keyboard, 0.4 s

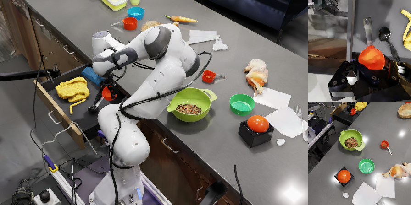R -226 1131 1291, 2 100 -1, -69 2 73, 71. Camera 1138, 0 68 74, 100 0 0

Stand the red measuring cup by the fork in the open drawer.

> f48 x40
